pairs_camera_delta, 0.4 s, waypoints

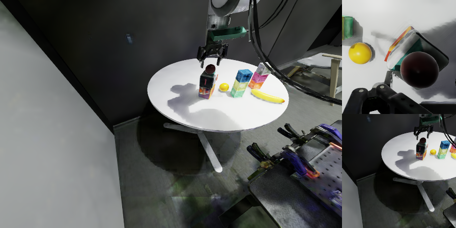R 215 -262 595, 8 69 72, -98 18 -6, 88. Camera 455, -8 -70 -71

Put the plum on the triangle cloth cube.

position x=-4 y=-48 z=-53 rotation rx=-0.5 ry=+0.3 rz=+0.0 grip=-1
